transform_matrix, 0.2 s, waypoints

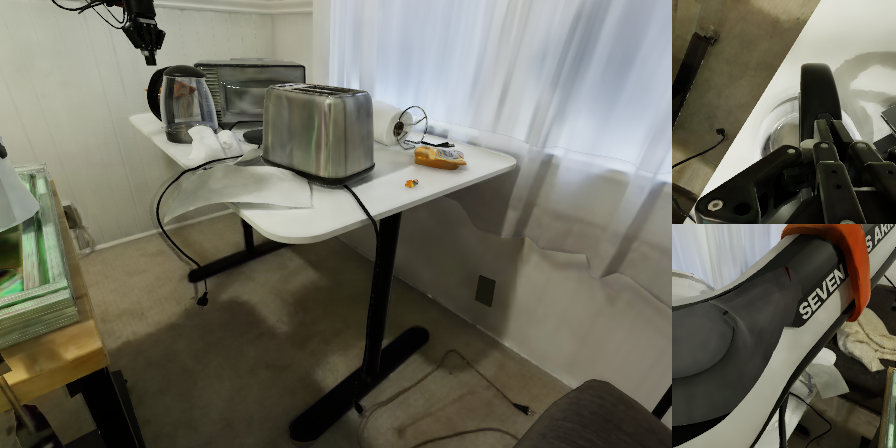R 398 535 212, -2 -7 -100, 87 50 -6, 8. Camera 105 -653 279, 58 67 -47, 77 -64 3
matrix: -0.500 0.866 -0.024 0.398 0.864 0.497 -0.074 0.535 -0.052 -0.058 -0.997 0.212; gripper: 0.008

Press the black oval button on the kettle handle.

matrix: -0.494 0.868 -0.057 0.402 0.869 0.490 -0.072 0.533 -0.035 -0.085 -0.996 0.196; gripper: 0.000
